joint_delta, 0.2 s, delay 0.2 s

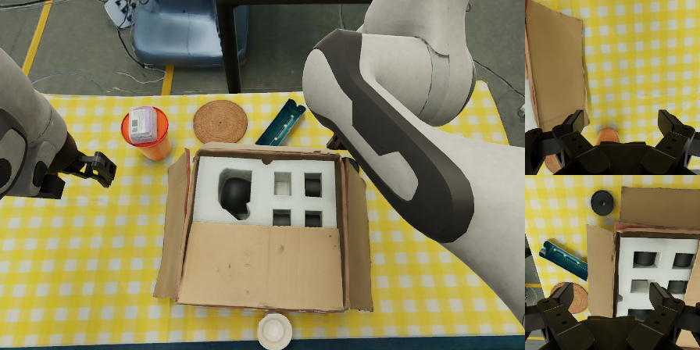R joints 2 6 5 -110 9 119 49, 589 -151 305, 3 16 -99, -100 3 -3, 85. L joints -46 -17 47 -129 19 116 130, 482 300 305, 0 7 -100, 6 100 7, 85. Camera 249 -17 878, 38 -1 -92, -1 -100 0

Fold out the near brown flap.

R510469507451472428548500 L500500500500500500499500
